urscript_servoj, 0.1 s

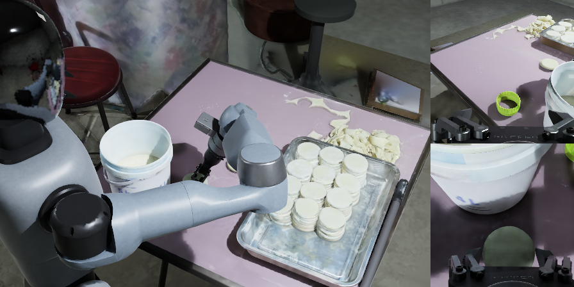R joints -151 -72 100 75 39 -14 -57, 456 82 47, -20 38 -90, 88 47 0, 74. L joints 130 -51 -110 -123 -52 34 51, 302 441 248, 75 -33 -57, -40 -92 0, 103. Camera -224 -858 1243, 46 58 -67, 78 -63 0
servoj([-2.6421, -1.2633, 1.7534, 1.3130, 0.6797, -0.2500, -0.9901]) # right
rq_move(72) # right
servoj([2.2709, -0.8917, -1.9123, -2.1417, -0.9122, 0.5862, 0.8953]) # left
rq_move(0) # left

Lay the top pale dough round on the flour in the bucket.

rq_move(81) # right
